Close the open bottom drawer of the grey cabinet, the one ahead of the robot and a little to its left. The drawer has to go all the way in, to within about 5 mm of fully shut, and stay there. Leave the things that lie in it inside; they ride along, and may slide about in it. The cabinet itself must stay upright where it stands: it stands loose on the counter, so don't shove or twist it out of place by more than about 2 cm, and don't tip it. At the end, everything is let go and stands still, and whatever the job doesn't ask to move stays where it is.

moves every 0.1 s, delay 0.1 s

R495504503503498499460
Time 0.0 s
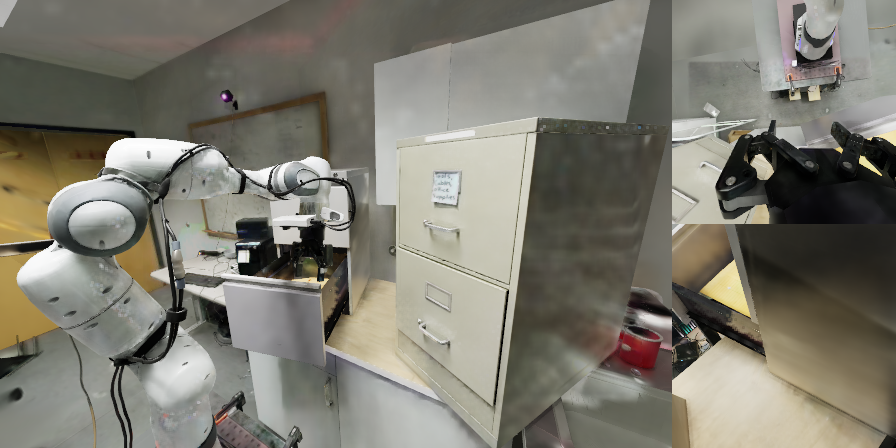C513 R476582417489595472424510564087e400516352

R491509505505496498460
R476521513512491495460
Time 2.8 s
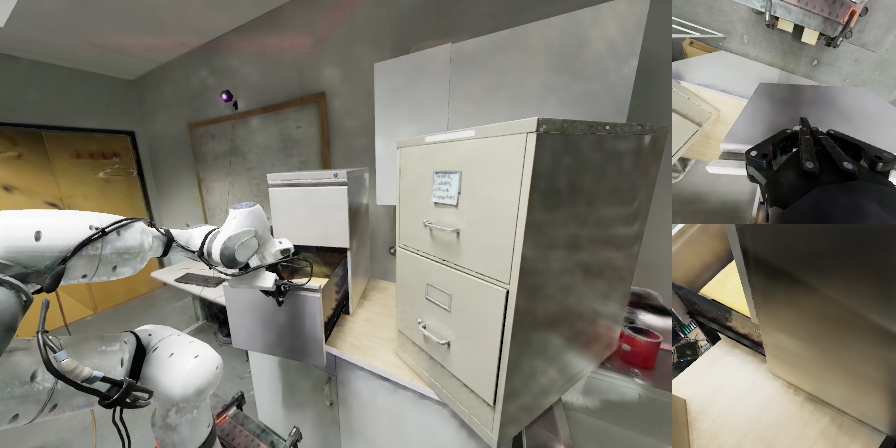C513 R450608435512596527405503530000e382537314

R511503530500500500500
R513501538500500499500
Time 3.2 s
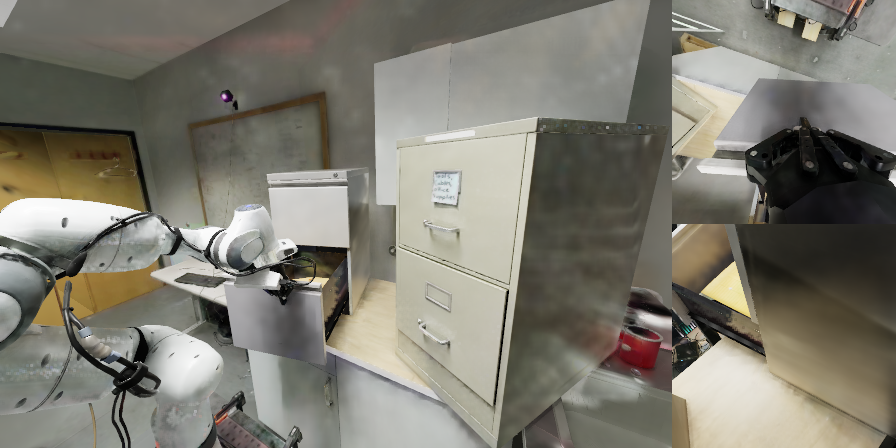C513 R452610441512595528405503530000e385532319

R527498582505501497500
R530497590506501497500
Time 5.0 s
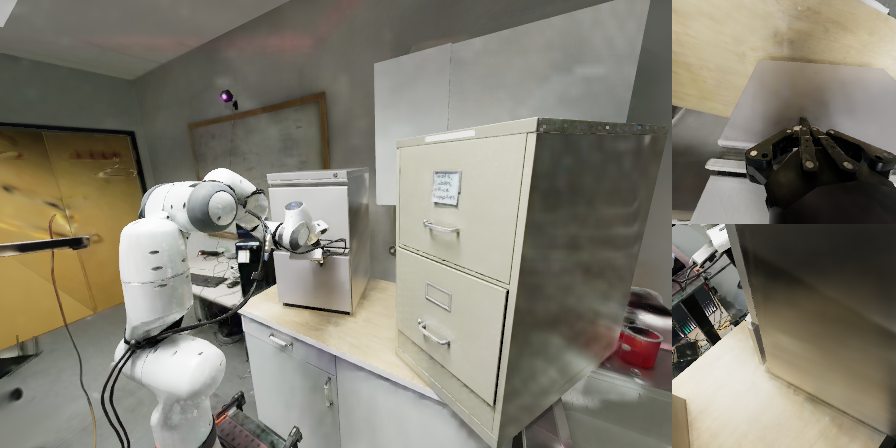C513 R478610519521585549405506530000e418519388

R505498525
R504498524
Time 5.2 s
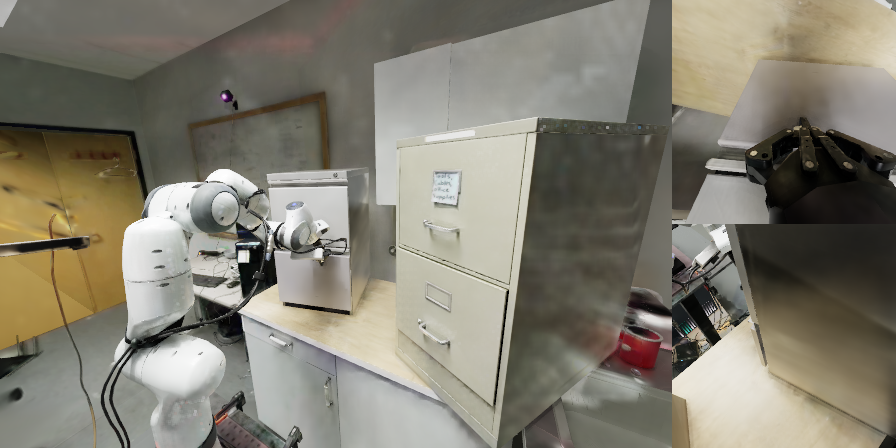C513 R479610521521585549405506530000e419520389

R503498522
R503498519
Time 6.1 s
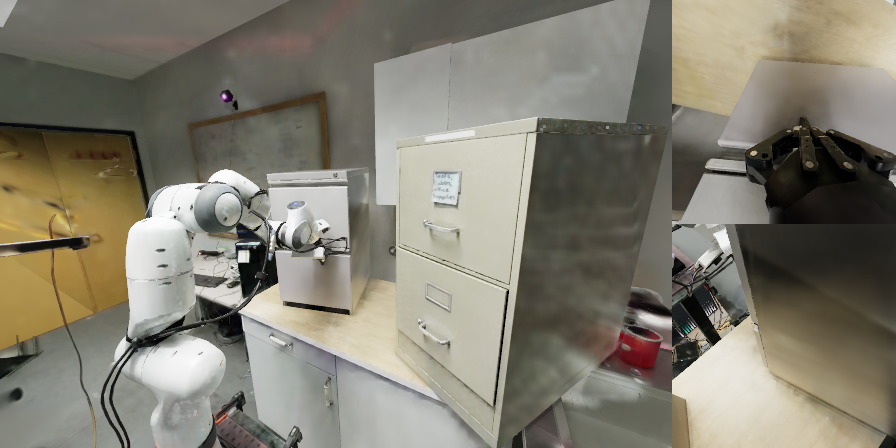C513 R480610522520585549405506530000e419521391

R496498500501501500540
R491496482501501500540
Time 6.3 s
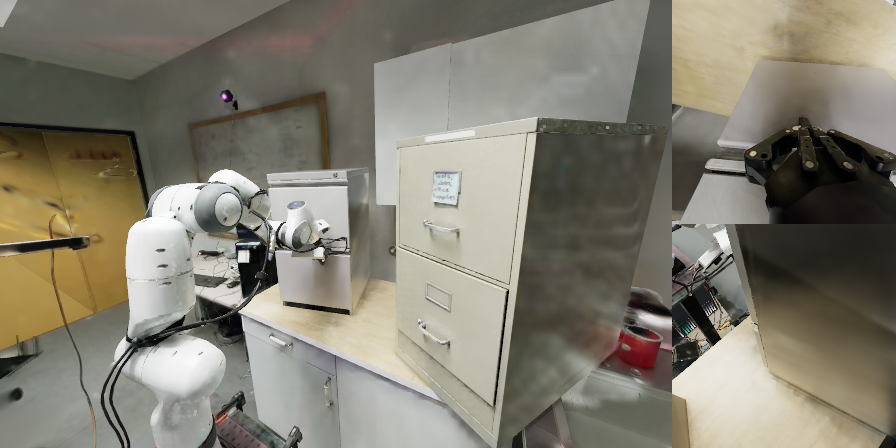C513 R479610522520585549405506530007e419520390

R488494464501501500540
R485492451500501501540
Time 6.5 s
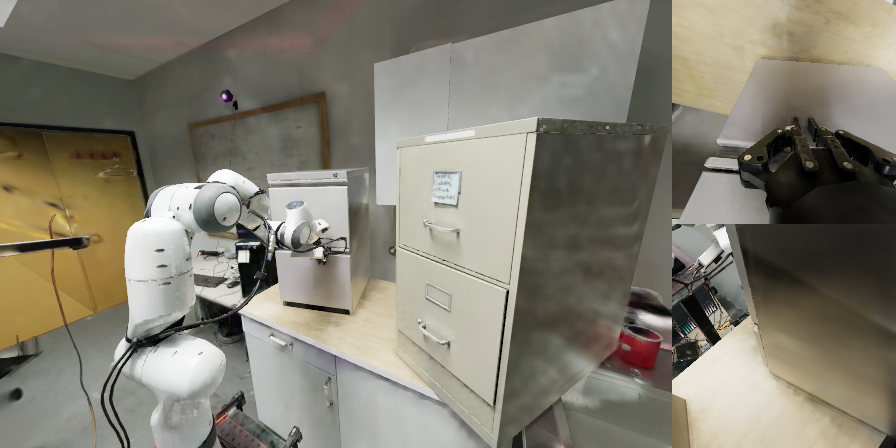C513 R479609522521584549405506530026e419520389

R483491442499501501540
R485491450499501501540
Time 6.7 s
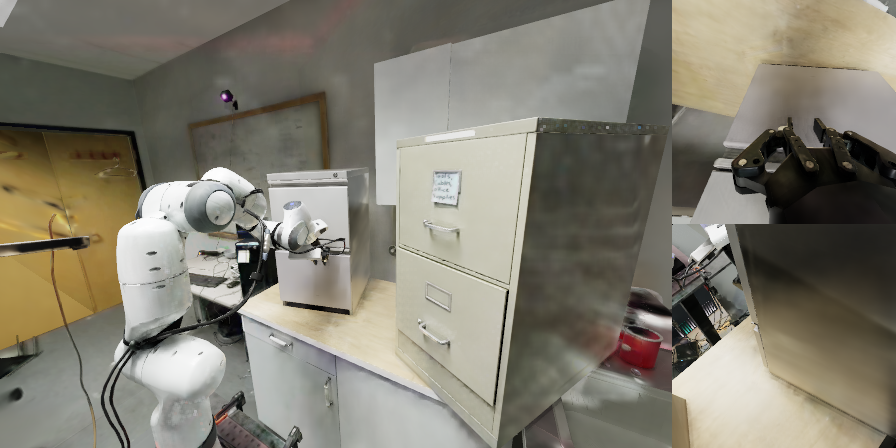C513 R477608516521584550405505531044e417518384

R488494460499500500538
R491499473499500500529
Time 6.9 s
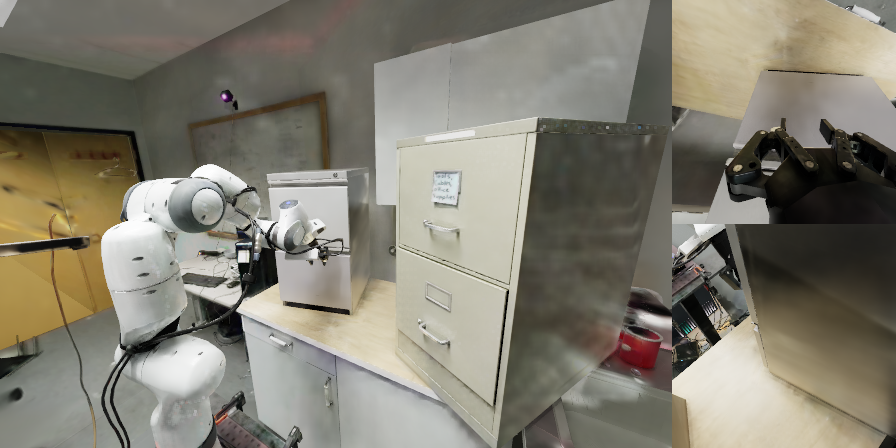C513 R475606510521584550405505532063e414517378

R495503483498500500519
R498504489498500500510
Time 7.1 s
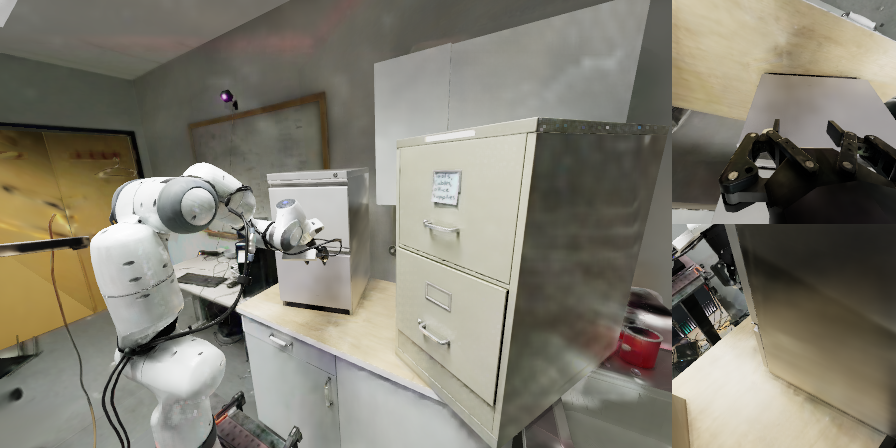C513 R474605507521584550405505532081e413516375

R499504493
R500504494
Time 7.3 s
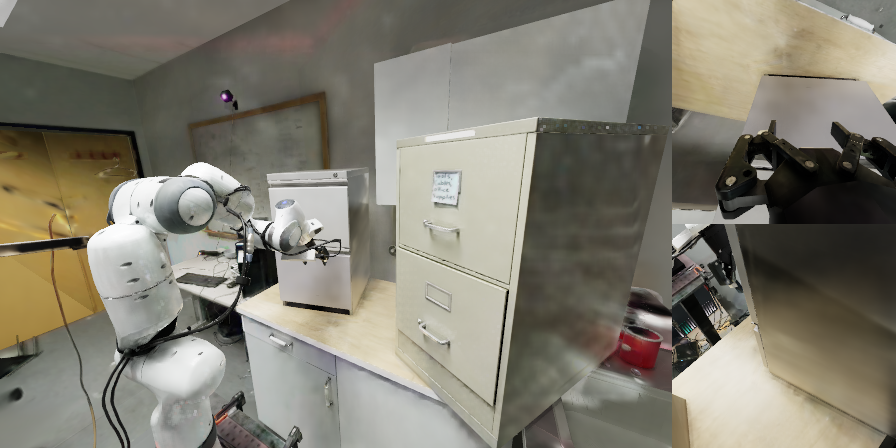C513 R474605506521584550405505532087e413516374

R500504495
R500503495
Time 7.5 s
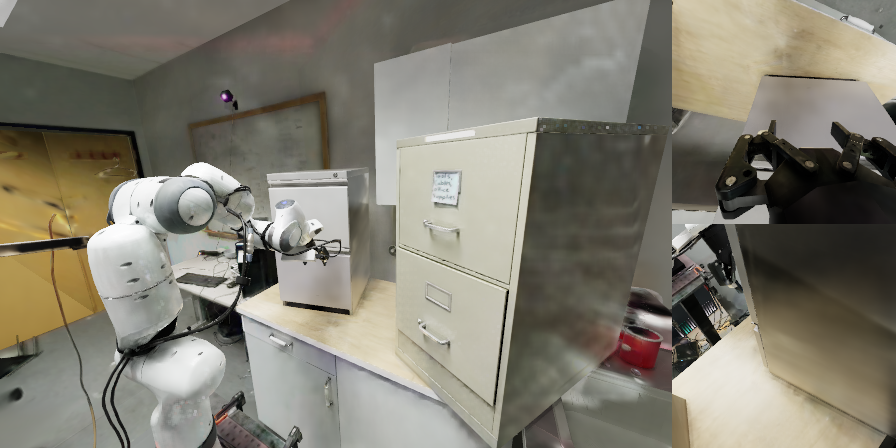C513 R474605505521584550405505532087e413516374

R499501497
R499500498
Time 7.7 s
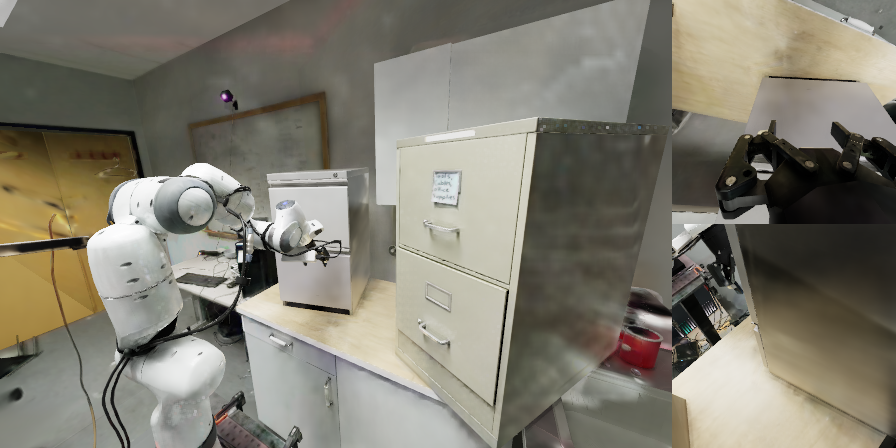C513 R474606505521584549405505532087e413516374

hold
hold
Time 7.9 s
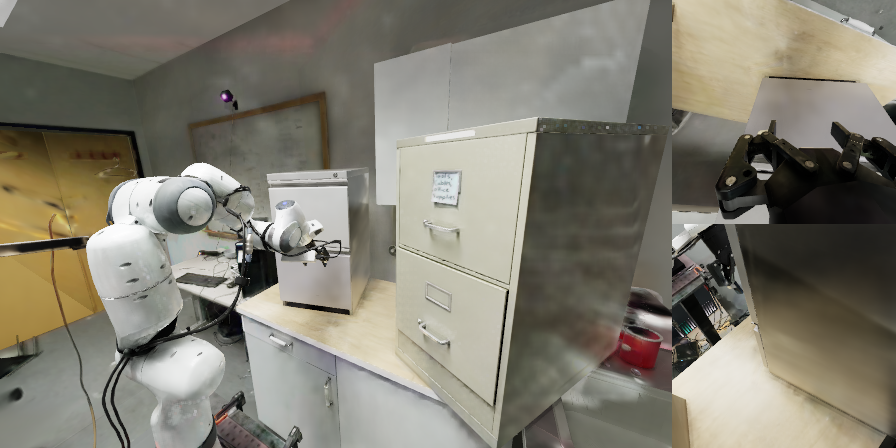C513 R474606505521584549405505532087e412516374

hold
hold
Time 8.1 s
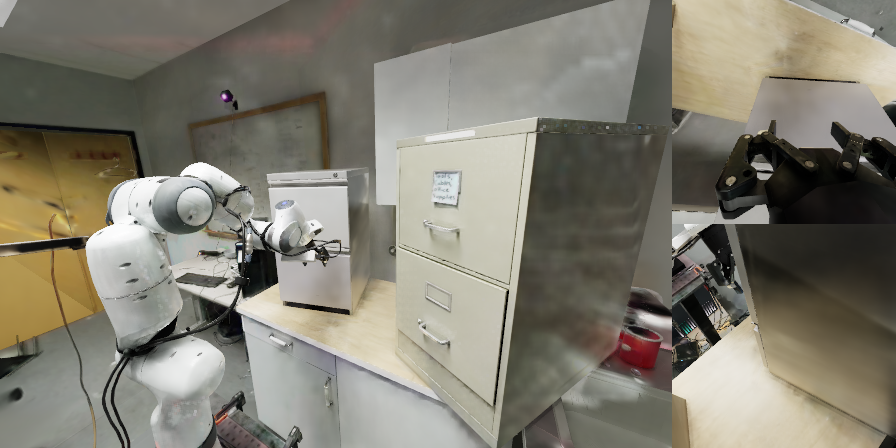C513 R474606504521585549405505531087e412516374

hold
hold
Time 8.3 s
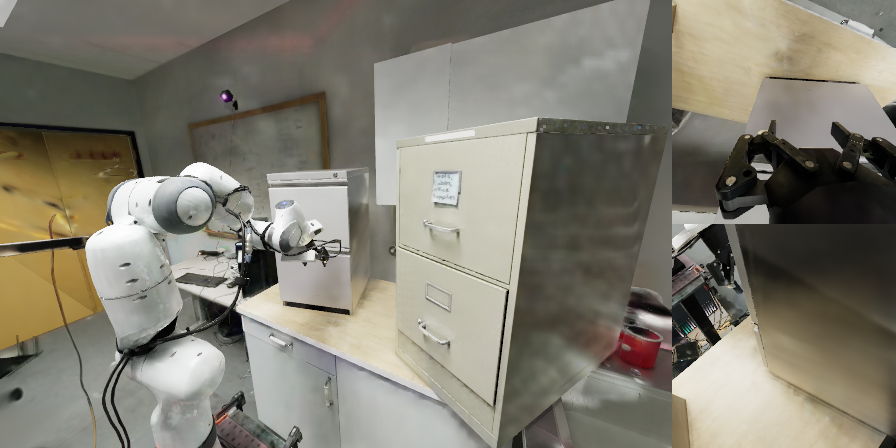C513 R474606504521585549405506531087e412516374

hold
hold
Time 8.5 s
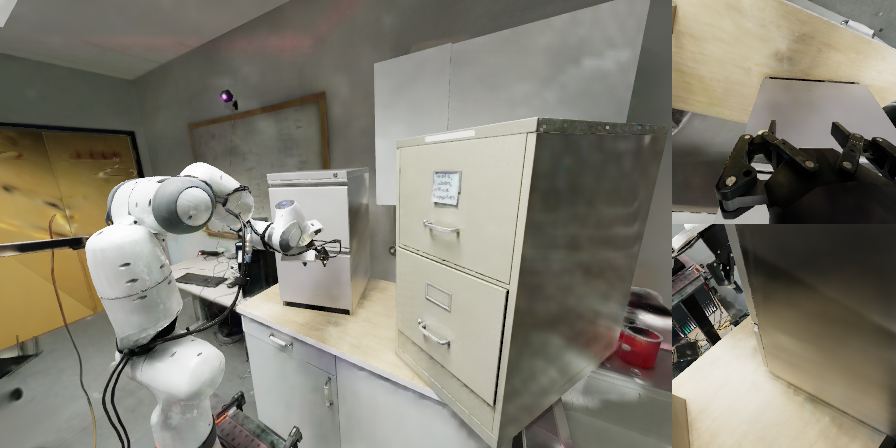C513 R474606504521585549405506531087e412516374

hold
hold
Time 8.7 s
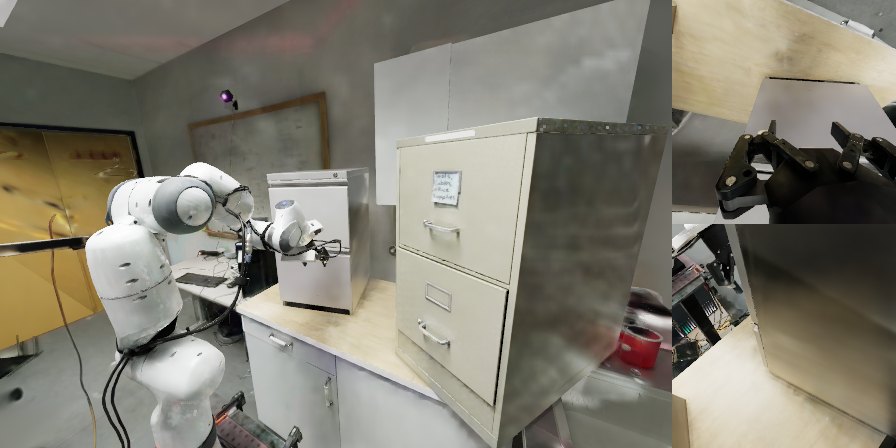C513 R474606504521585549405506531087e412516374

hold
hold
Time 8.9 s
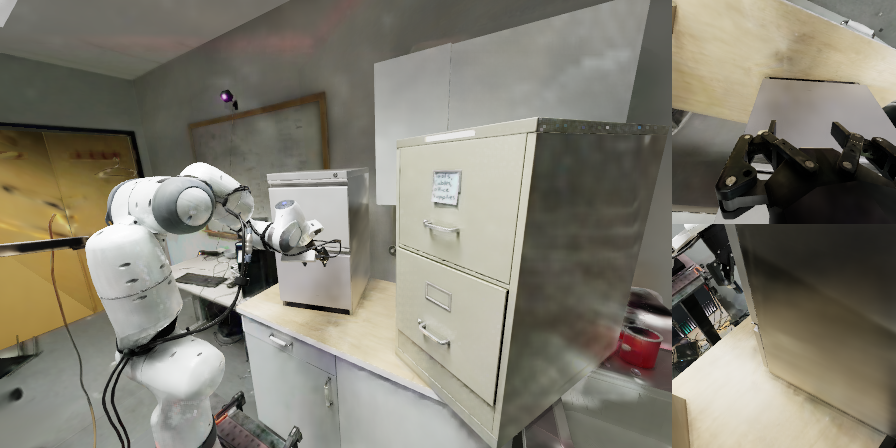C513 R474606504521585549405506531087e412516374

hold
hold
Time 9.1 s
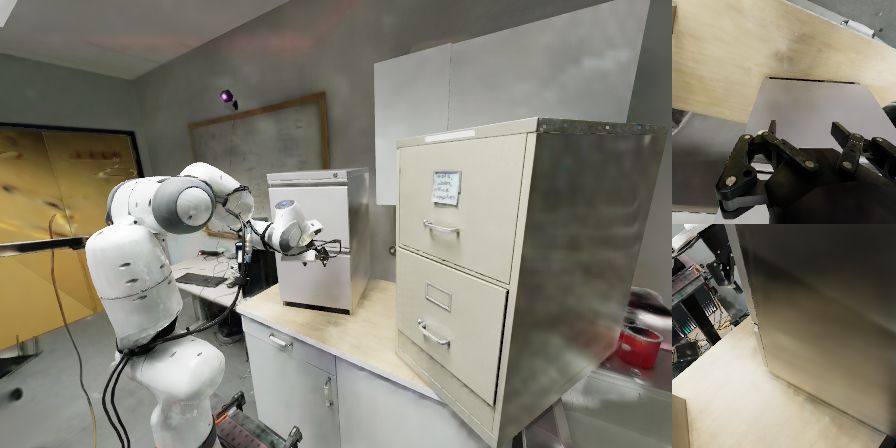C513 R474606504521585549405506531087e412516374

hold
hold
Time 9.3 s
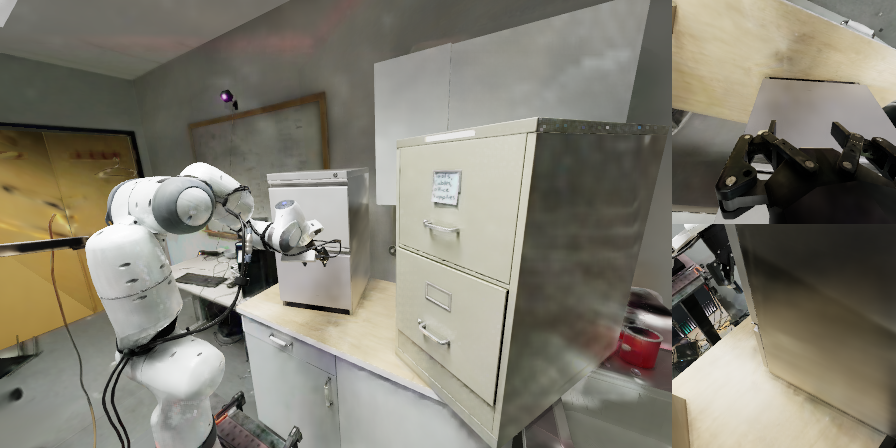C513 R474606504521585549405506531087e412516374

hold
hold
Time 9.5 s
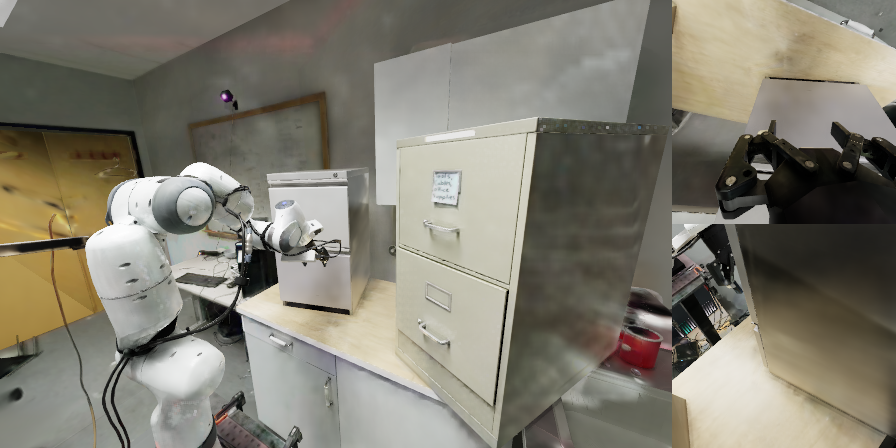C513 R474606504521585549405506531087e412516374

done
